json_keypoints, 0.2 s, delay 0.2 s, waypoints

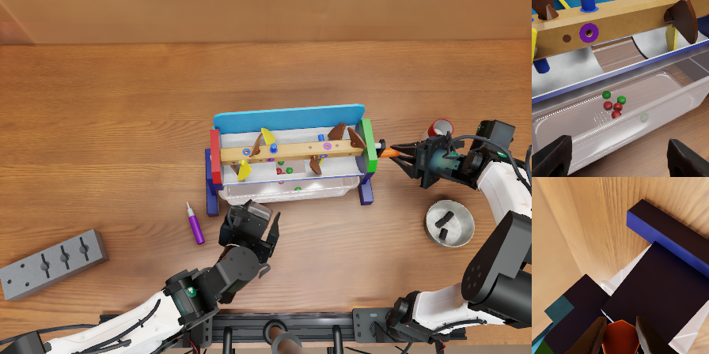R 359 -260 133, 50 66 -55, -71 -5 -70, 21. L 223 40 155, 83 -40 -39, -44 -90 0, 60. Camera 29 40 917, 33 -1 -94, -2 -100 1
{"right": {"points": [298.6, -340.1, 199.2, 373.8, -259.5, 147.4, 344.4, -261.4, 118.4]}, "left": {"points": [123.1, 87.8, 201.4, 205.2, 3.7, 154.8, 239.9, 75.3, 154.6]}}

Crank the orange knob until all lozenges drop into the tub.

{"right": {"points": [305.9, -338.8, 204.2, 390.7, -257.7, 163.2, 346.6, -261.8, 115.5]}, "left": {"points": [123.1, 87.2, 201.4, 205.1, 2.9, 154.6, 240.1, 75.1, 154.6]}}
